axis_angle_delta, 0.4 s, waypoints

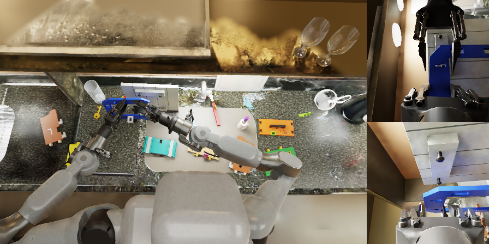R 462 188 261, 44 90 4, -4 6 -100, 58. L 467 230 263, 89 -45 -5, -3 6 -100, 44. Camera 50 -5 1217, 33 -1 -94, 1 -100 1

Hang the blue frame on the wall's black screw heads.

right position: 0.9 1.4 0.1; rotation: -0.44 -0.68 -0.58 0.3; gripper: 5.7
left position: 0.0 0.0 0.0; rotation: -0.64 0.42 0.64 0.1; gripper: 3.1
